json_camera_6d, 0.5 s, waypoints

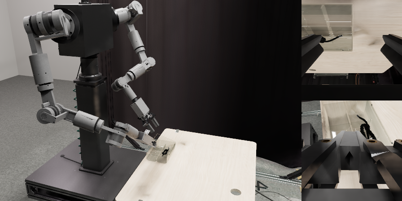R 15 243 1555, 42 38 83, 84 19 -51, 0. L 27 171 1706, 58 81 7, 34 -32 88, 74. Camera 860, 0 -94 -34
{"right": {"position": [0.015, 0.243, 1.555], "rotation": [0.345, -0.908, 0.238, 0.840, 0.186, -0.510], "gripper": 0.000}, "left": {"position": [0.027, 0.171, 1.706], "rotation": [-0.743, 0.484, 0.462, 0.340, -0.321, 0.884], "gripper": 0.074}}

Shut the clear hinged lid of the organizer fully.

{"right": {"position": [0.013, 0.248, 1.559], "rotation": [0.357, -0.901, 0.249, 0.833, 0.186, -0.522], "gripper": 0.000}, "left": {"position": [0.027, 0.171, 1.706], "rotation": [-0.744, 0.484, 0.461, 0.339, -0.321, 0.884], "gripper": 0.074}}
